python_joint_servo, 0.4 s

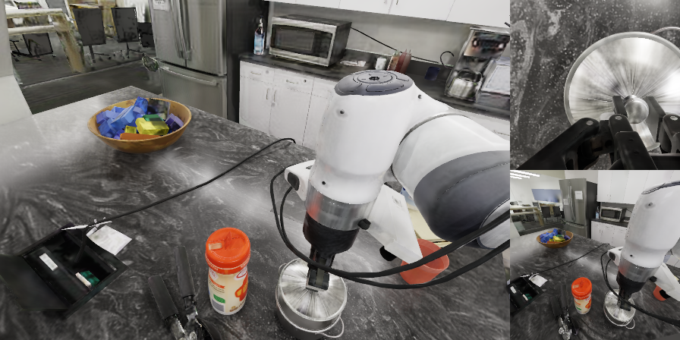R joints 14 -1 22 -128 1 127 20, 417 306 104, -2 0 -100, -25 97 1, 23. Camera 383 597 526, 41 -70 -59, -84 -54 6
arm.servo_j([0.236, -0.022, 0.392, -2.236, 0.017, 2.208, 0.351])
arm.gripper.move(0.023)

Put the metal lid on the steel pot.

arm.servo_j([0.245, 0.016, 0.400, -2.249, -0.020, 2.269, 0.409])
arm.gripper.move(0.007)
